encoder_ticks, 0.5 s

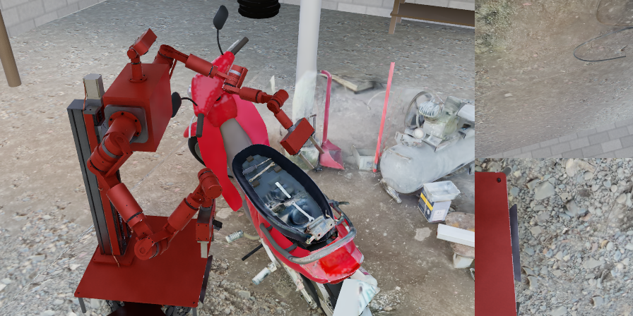R joints 139 -59 -102 -101 50 141 25, 312 -400 764, -3 0 -100, 2 -100 0, 94. L joints -157 -92 -40 40 -30 -54 -3, 709 122 803, 66 -17 -73, 46 86 23, 94. Camera 548 -1556 1937, -9 82 -56, 99 11 0
3632,1374,883,904,2620,3654,2336,94,263,998,1598,2508,1709,1433,2018,94

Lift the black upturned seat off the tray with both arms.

3632,1374,883,904,2620,3654,2336,94,280,924,1387,2570,1849,1143,2265,94
